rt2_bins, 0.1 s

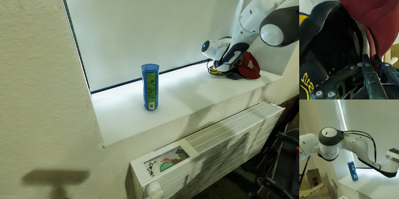R 510 -616 73, -41 -79 -45, -61 -13 78, 11. Camera 276 498 421, 60 -60 -53, -72 -70 -3

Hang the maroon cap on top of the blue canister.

0 128 129 135 128 128 128 255
